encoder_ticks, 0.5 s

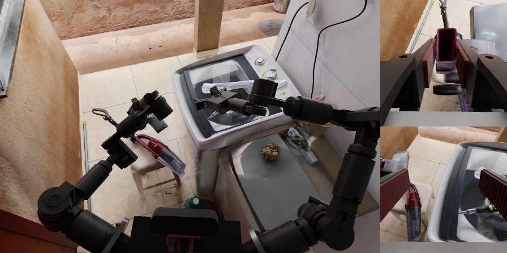R joints 35 44 10 -99 79 71 54, 539 -43 277, 69 43 -59, 56 -82 6, 82. L joints 9 91 -65 -75 -6 140 -78, 567 308 94, 39 43 -81, 65 -76 -10, 22. Camera -136 -19 1014, 57 3 -82, 5 -100 0
2442,2545,2160,927,2946,2854,2657,82,2149,3080,1309,1196,1985,3644,1157,22

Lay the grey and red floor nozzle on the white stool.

2440,2550,2159,931,2949,2857,2656,83,2195,3077,1310,1160,2001,3648,1140,0
